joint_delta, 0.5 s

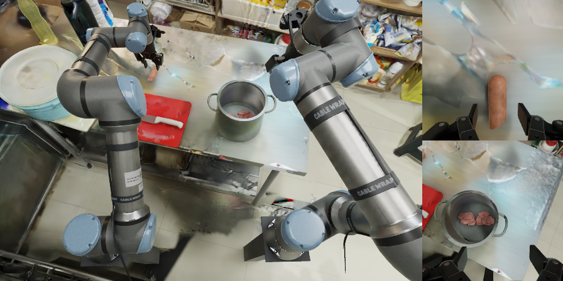R joints -66 -72 -100 -80 87 11, 456 -292 401, 30 7 -95, 21 -98 0, 88. L joints -88 -140 -57 -73 90 17, 806 223 58, 0 0 -100, -27 -96 0, 60. Camera -116 -42 1022, 46 -2 -89, -2 -100 1

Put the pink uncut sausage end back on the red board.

R500500500500500500499 L500483482535500495495
